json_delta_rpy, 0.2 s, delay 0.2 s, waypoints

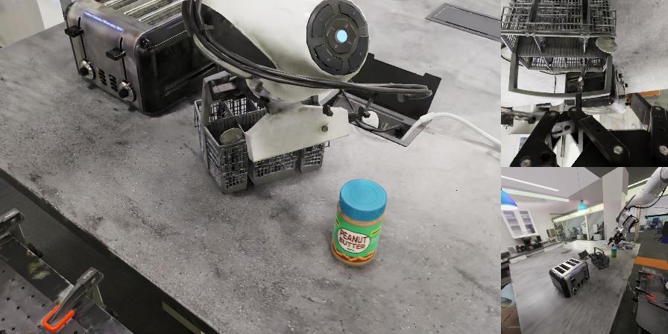R 500 -169 248, 41 65 -64, -86 51 -2, 66. Camera -40 -599 699, 60 46 -66, 61 -79 0

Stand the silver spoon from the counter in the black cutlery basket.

{"arm": {"position": {"x": -4.3, "y": -2.7, "z": 13.7}, "rotation": {"roll": 0.8, "pitch": 1.2, "yaw": -0.9}, "grip": 0.75}}
